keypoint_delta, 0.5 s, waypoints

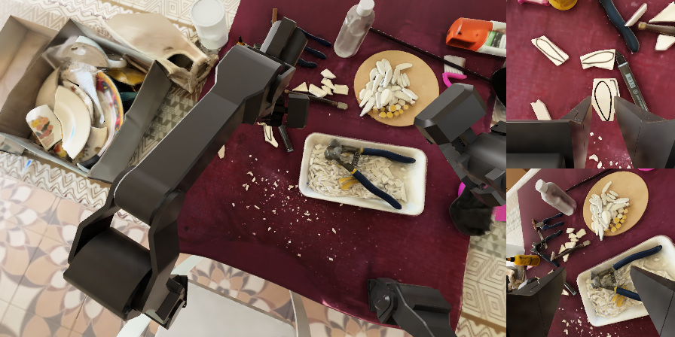R 262 367 122, -9 79 61, 73 47 -49, 67. L -7 510 218, -1 97 23, 99 3 -11, 20. Camera 587, -4 98 19, 100 4 0

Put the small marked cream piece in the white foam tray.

R516546464530533473421515437 L545499450528498462557502502
